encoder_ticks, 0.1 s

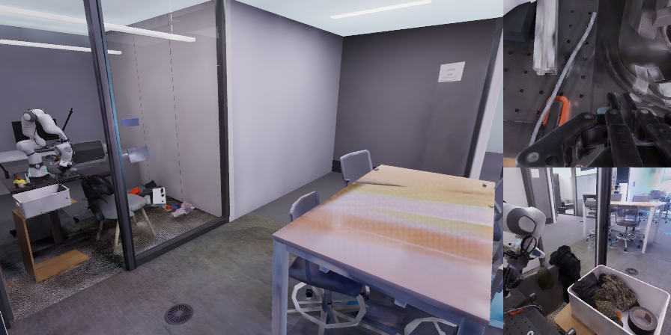R joints 19 8 21 -158 21 131 13, 134 206 251, -60 -7 -80, -14 99 2, 10. Camera 3587 -564 1122, -65 71 -27, 74 67 0
2262,2139,2287,250,2286,3542,2196,10

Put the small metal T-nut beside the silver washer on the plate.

2241,2109,2260,221,2223,3522,2154,0
